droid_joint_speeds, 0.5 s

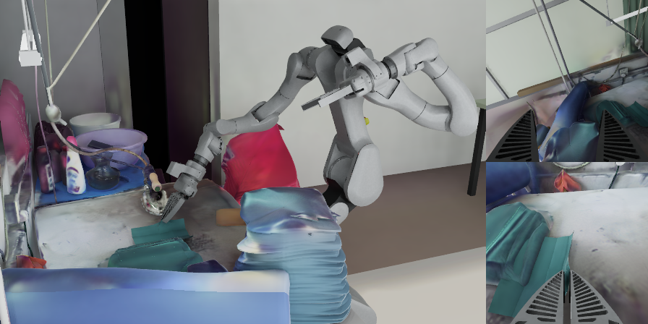R joints -56 -34 -27 -100 63 -50 -26, 611 -145 60, 62 22 -75, 20 -97 -13, 9. L joints 125 17 -150 -167 -124 66 -16, 268 338 578, 94 2 -34, -9 -94 -32, 119. Camera 986 1676 956, -33 -88 -34, -94 35 0

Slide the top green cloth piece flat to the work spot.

[-0.20, -0.24, 0.09, -0.04, -0.03, 0.16, 0.23, 1.00, 0.00, 0.00, 0.00, 0.00, 0.00, 0.00, 0.00, 0.01]
